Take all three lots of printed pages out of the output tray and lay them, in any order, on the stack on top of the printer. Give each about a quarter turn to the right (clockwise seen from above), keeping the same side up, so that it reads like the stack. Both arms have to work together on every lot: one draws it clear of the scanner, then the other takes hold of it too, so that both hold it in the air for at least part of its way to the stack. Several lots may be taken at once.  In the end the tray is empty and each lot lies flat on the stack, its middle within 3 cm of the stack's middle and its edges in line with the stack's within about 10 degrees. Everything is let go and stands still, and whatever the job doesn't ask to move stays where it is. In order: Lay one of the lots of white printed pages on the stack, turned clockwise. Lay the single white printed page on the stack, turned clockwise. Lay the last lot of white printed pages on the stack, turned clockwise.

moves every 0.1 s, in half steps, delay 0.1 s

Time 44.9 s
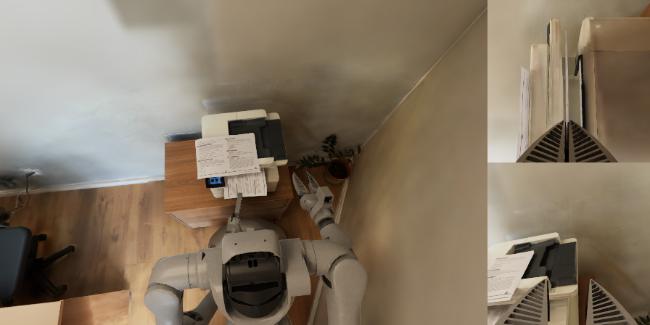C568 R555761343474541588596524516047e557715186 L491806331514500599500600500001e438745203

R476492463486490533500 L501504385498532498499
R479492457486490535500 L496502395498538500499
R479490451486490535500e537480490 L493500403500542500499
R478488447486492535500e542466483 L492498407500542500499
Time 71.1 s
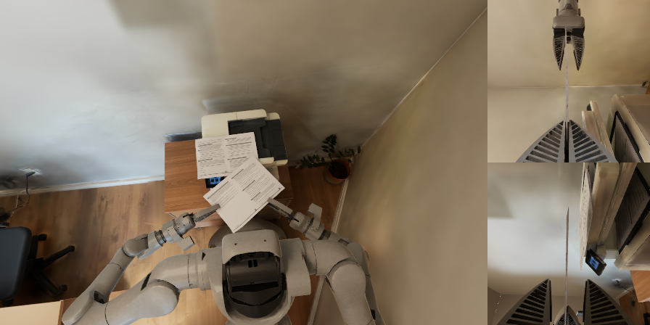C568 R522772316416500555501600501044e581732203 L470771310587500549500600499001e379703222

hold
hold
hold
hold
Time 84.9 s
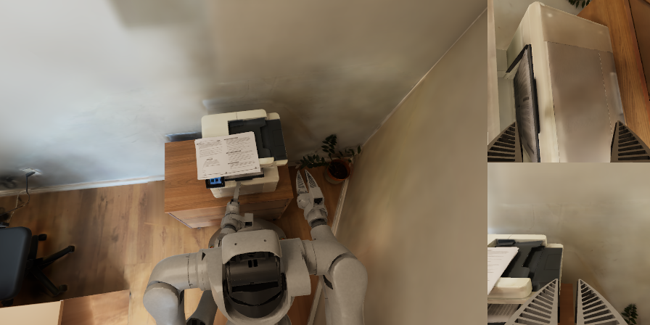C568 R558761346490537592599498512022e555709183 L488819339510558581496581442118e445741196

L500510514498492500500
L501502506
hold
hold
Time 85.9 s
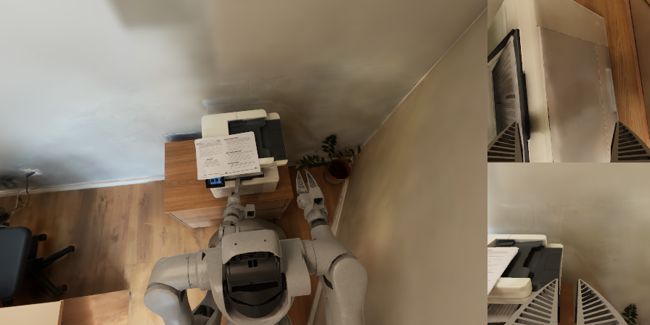C568 R558761346490537592599498512022e555709183 L487824345505570571498571430118e452747205

L489510583
L496520558e485526559
L501518528e482516536
L499512508
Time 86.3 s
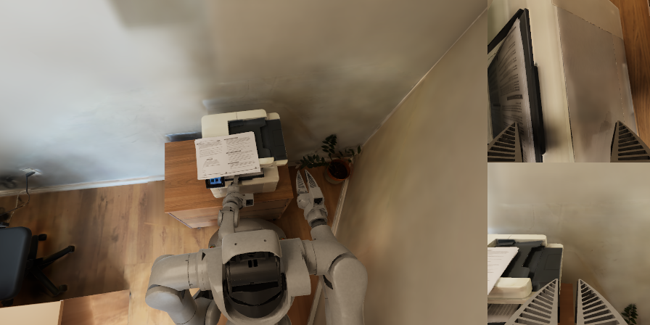C568 R558761346490537592599498512022e555709183 L486826356505572569497570428118e452752216

L500508500
L503506492
L503506488
L504504482
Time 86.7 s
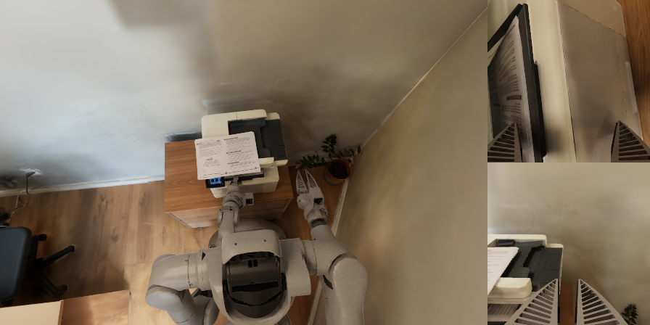C568 R558761346490537592599498512022e555709183 L486827357505571570497570429119e451753217

L504504478
L503502474
L503502470
L503502470
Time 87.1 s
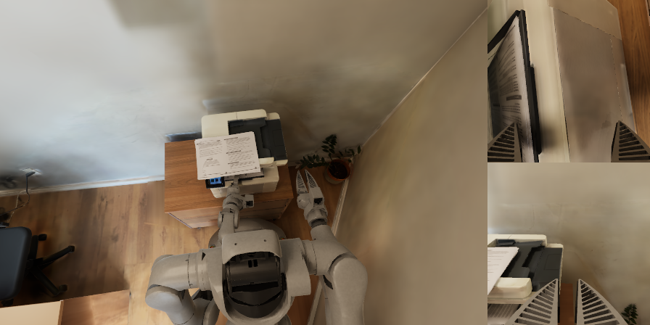C568 R558761346490537592599498512022e555709183 L486826354505571570497570429120e451752215

L503502470
L501502470
L501502470
L501502470
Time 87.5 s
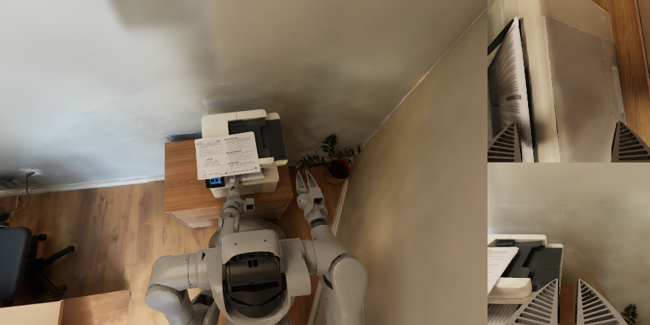C568 R558761346490537592599498512022e555709183 L487826350505571570497570429120e450750211

L503502470
L503502472
L501502472e490492483
L501502470
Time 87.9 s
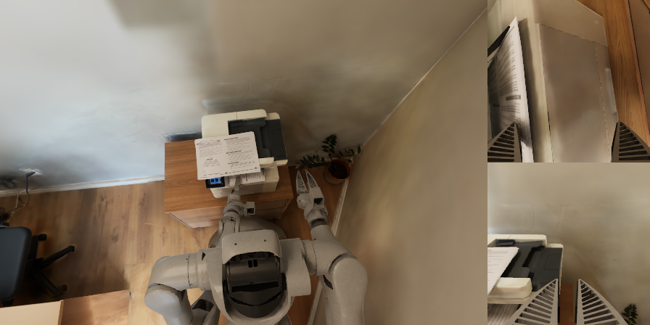C568 R558761346490537592599498512022e555709183 L487825346505571570497570429120e450748208

L501502470
L503502470
L503502470
L503502474
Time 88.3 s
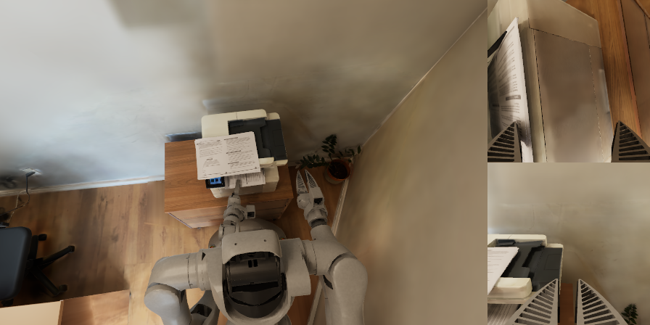C568 R558761346490537592599498512022e555709183 L488825342505571570497570429120e449747205

L502502478
L501494492512500499500
L502484504527500497500
L504488502533500496500
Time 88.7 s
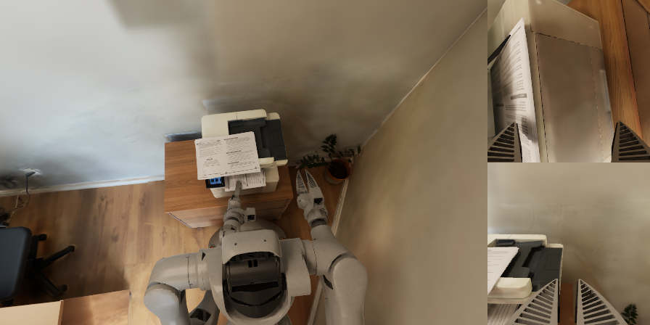C568 R558761346490537592599498512022e555709183 L488823340506566575498575434120e448745201

L500486504534500498500
L497484506536502498500
L499482510537502496500
L499480512536500498500
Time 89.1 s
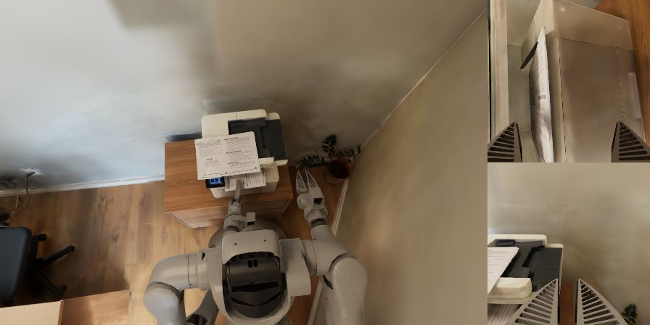C568 R558761346490537592599498512022e555709183 L489818343508544589500590456120e444743199

L498476516538500498500
L498476516537500496500
L498476516535500496500
L501488512520502498500
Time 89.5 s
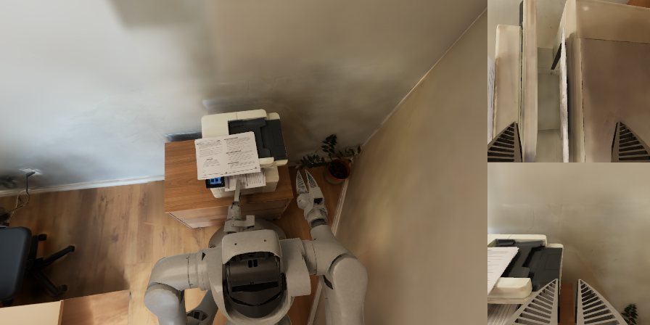C568 R558761346490537592599498512022e555709183 L489812345509518598502598481120e444746203

L499500506
hold
hold
hold
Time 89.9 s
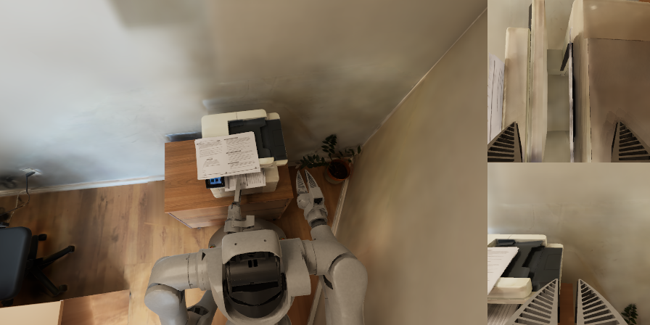C568 R558761346490537592599498512022e555709183 L489811347510513599502599487120e444748206

L498500500500500500460
L498500500500498500460
L498500500500498500460
L498500500500500500460
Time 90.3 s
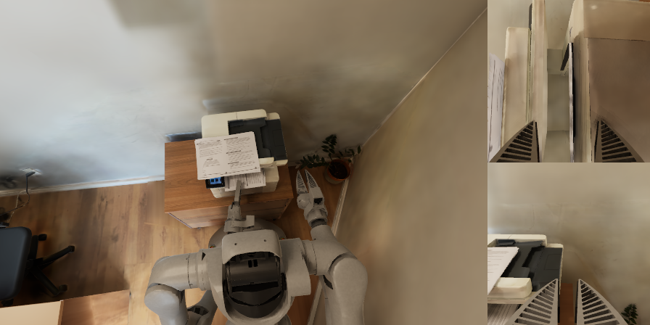C568 R558761345490537592599498512022e555709183 L489811347509513599502599487072e444748206

L500500500500500500460
L500500500500500500460
L500500500500500500471
L500500500500500500491
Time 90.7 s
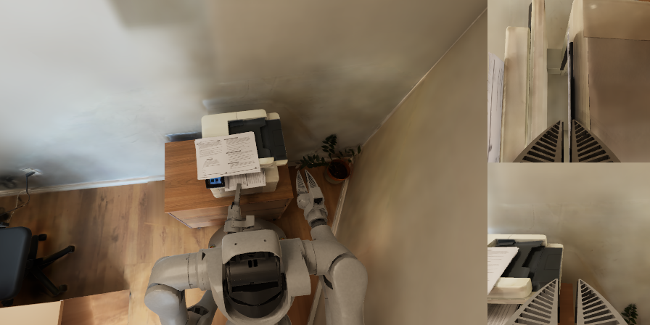C568 R558761345490537592599498512022e555709183 L489811347509513599502599487005e444748206

hold
hold
hold
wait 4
R494502497494496513523 L502490480508500501499
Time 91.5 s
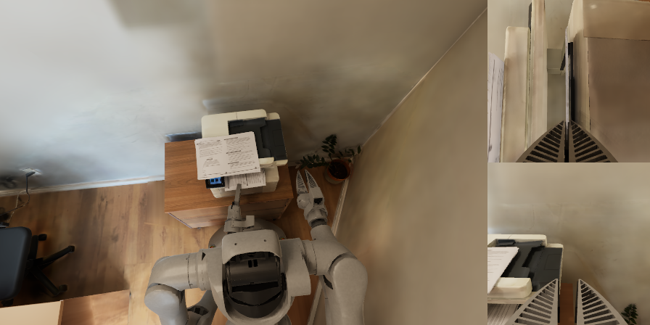C568 R558761345490537592599498512022e555709183 L489811347509513599502599487001e444748206

R491504493489494529523 L504478462516502502499
R487498492488492535513 L509488422516508502499
R485494490488492533500e520532516 L512494393514512502499
R482492482488492533500e531522510 L514504377506522501499
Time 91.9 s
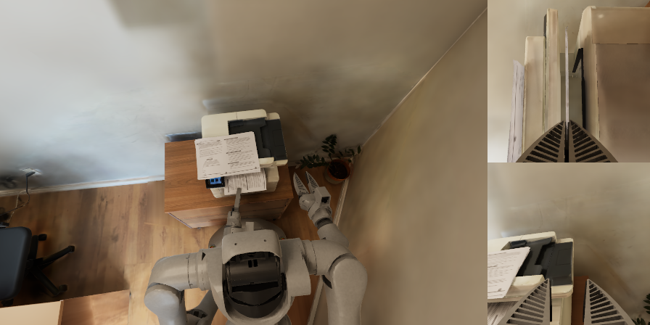C568 R556762343478541588597518515044e555714185 L490806337512501599501600498001e441746204

R477490473488490533500 L512508377500528500499
R476490465488490535500 L503504384498536500499
R478490459488490535500 L502502390498540500499
R479488453488490535500e539480490 L499500397500542502499
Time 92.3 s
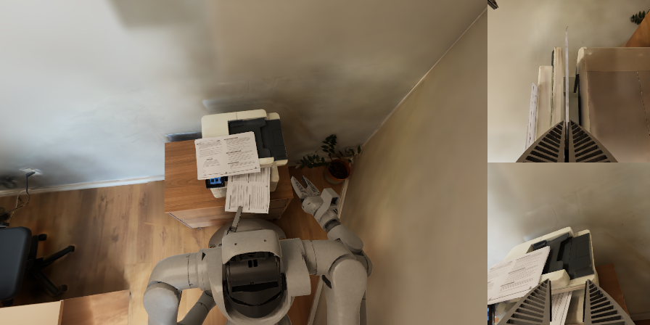C568 R552760338464542584590539519044e560717187 L492806317529500596501600500001e431740197

R478486449486492535500e544468485 L499500403500542502499
R476488443486490533500 L495498419498542500499
R474488441486490533500 L494494429498544500499
R476488441484490532500 L490482447500544500499
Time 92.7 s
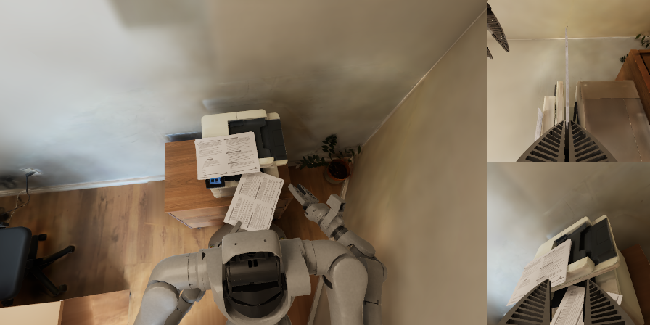C568 R547756327447537577574564520044e567712185 L491806297557500582500600499001e411731199

R474488443484490534500 L488474460500542500499
R474490447486490535500 L488446481502542500499
R476490449486490535500 L487422490502542500499e408432568
R475490457486490533500 L488402501500534500499e415414559
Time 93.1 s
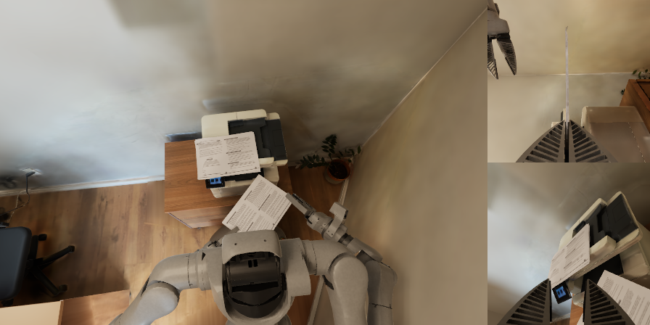C568 R542753317436530570557580518044e571708184 L489800291576500565501600500001e397725207

R474492463486490533500 L489396505498526502499
R473494473486490535500 L485402510498518502499
R472494481486490535500 L476412517498516500499
R473520493488490535500 L456444537496512500499
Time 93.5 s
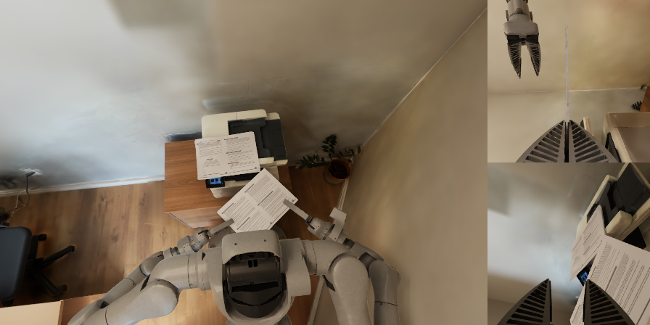C568 R537751309424518563532594511044e578710186 L483777297586500551500600501001e382706218

R476546499488488535500 L440468554496510500499
R479578508488488535500e541574563 L437490555498506502499e496502518
R479596512488490535500 L446496552e504518500
R478580520494494517500 L471500529
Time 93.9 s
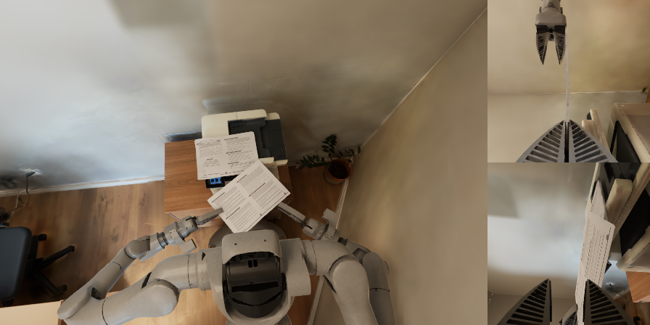C568 R532762308417503556505600503044e584720194 L472771307589500546500600499001e378700226

R477554526 L489500511
R466524530
R458510534 Le508516481
R462498530 Le508518479
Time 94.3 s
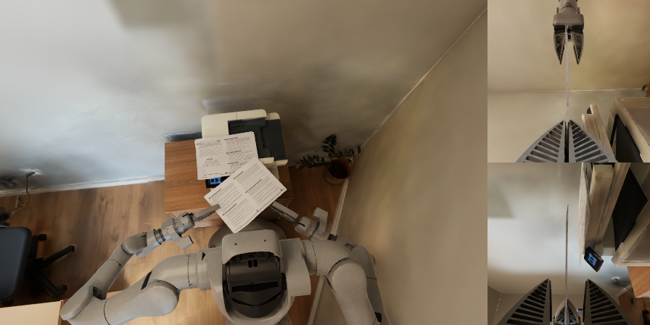C568 R526772312416501554501600500044e584729201 L470770309589500546500600499001e379702225

R471492523
R486494515
R493494507
R498496504
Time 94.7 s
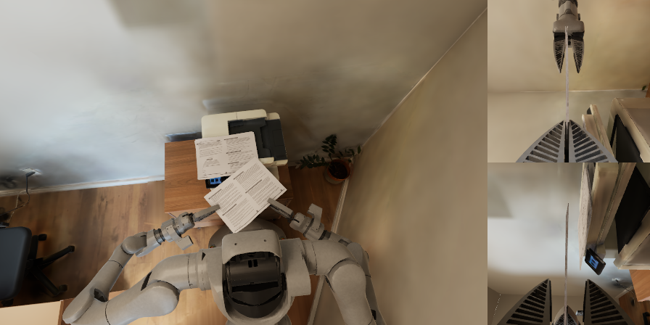C568 R522772315416501555501600501044e582732203 L470770309589500546500600499001e379703223

R498498504
R498496504
R496498502
R498498502
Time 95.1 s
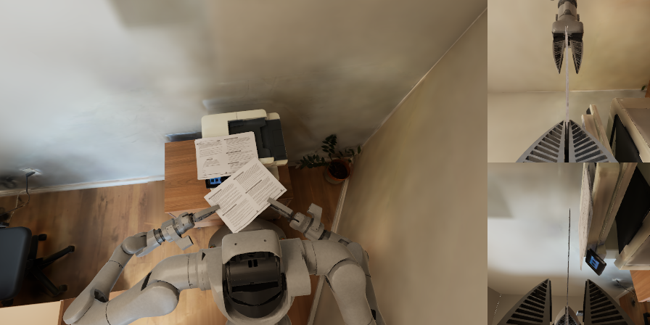C568 R522772316416500555501600501044e582732203 L470771309589500546500600499001e379703223

hold
hold
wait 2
R500500500500500500460
R500500500500500500460
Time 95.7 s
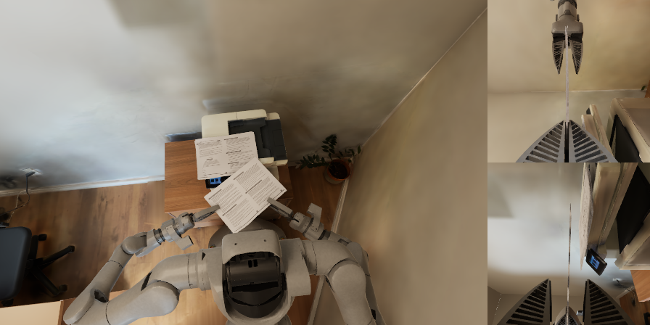C568 R521771316416500554501600501035e582732203 L470771309589500546500600499001e380704223

R500500500500500500474
hold
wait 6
R496500520500502500506 L496498522500500500506
R492500537 L491498541
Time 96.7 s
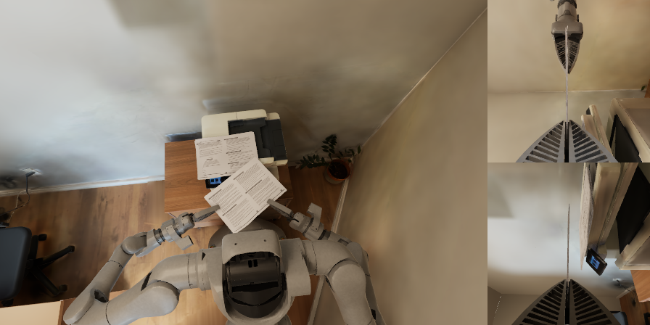C568 R521771316416500554501600501001e582732203 L470771309589501546500600499001e380704223

R486496567 L484494573500502498500
R480494584500504500500 L479492596500504498500
R477492596 L475486614e504544571
R477492596502504502500 L475484618504504500500e508546569
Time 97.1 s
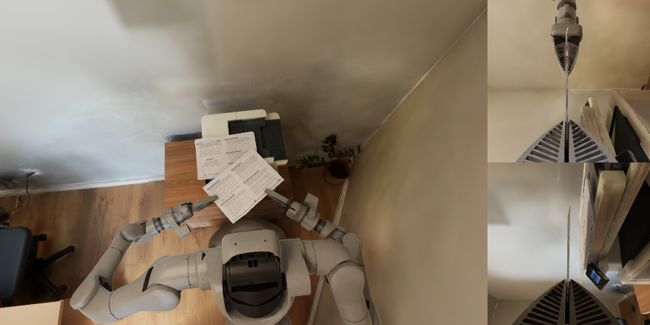C568 R519771327417501556502600501001e580738210 L468772320590501544500600498001e379708231

R479492596 L475484616
R479490596502504502500e496538570 L475482616504504500500
R483492577e500528556 L479484594
R487492559 L486484575
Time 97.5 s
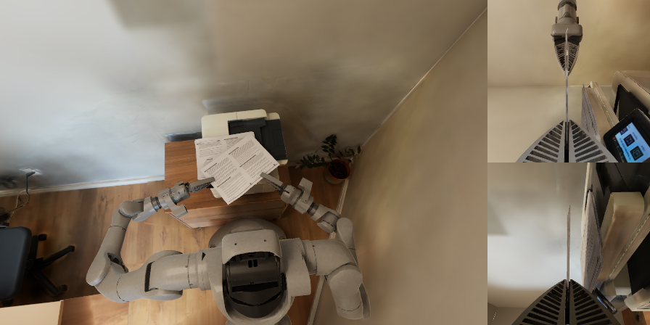C568 R514771348419500559501600501001e577748223 L463771342591501541500600498001e381716247

R494496532 L491490541
R499496512 L496492518
hold
hold
